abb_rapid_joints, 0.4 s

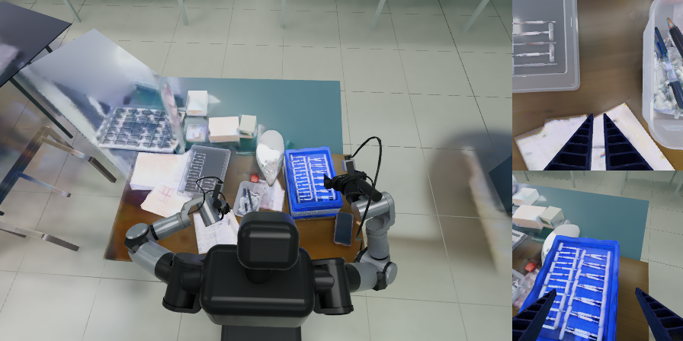R joints -19 -46 -29 -131 -59 91 -82, 442 -318 318, 79 22 -57, 26 -96 0, 103. L joints -36 58 -47 -121 37 75 34, 380 190 54, 43 -7 -90, -17 -99 0, 15. Camera -108 -11 1381, 46 2 -89, 2 -100 -1
T_ROB_R: MoveAbsJ [-18.9,-45.8,-28.8,-131.4,-59.4,91.5,-82.3], vmax, fine, tool0;
T_ROB_R: g_MoveTo 103.4;
T_ROB_L: MoveAbsJ [-35.7,58.1,-47.1,-121.0,36.7,74.9,33.9], vmax, fine, tool0;
T_ROB_L: g_MoveTo 14.9;

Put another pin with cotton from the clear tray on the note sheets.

T_ROB_L: MoveAbsJ [-42.7,56.8,-41.1,-93.8,50.0,65.1,56.1], vmax, fine, tool0;
T_ROB_L: g_MoveTo 15.8;
